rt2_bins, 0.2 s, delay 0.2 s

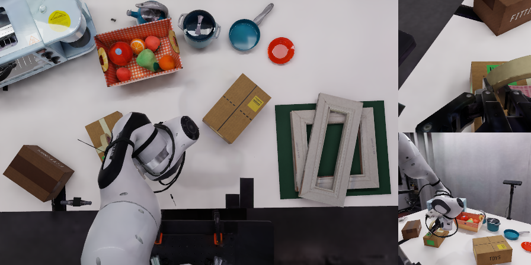R 402 214 117, -28 66 -69, 91 42 3, 14. Camera 441 -23 1165, 6 -2 -100, 0 -100 2

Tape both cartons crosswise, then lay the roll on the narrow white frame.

0 116 123 128 128 128 128 255
